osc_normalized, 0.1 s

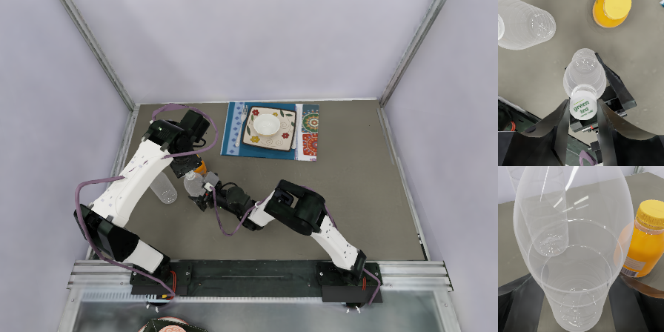R 274 203 79, 46 89 1, 89 -46 1, 63. L 275 203 228, 37 29 -89, 59 -81 -2, 29. Camera -141 -25 964, 50 4 -87, 1 -100 -4

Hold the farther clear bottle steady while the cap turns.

[0.000, 0.000, 0.000, 0.000, 0.000, 0.000, -0.34, 0.000, 0.000, 0.000, 0.000, 0.000, 0.000, 0.50]
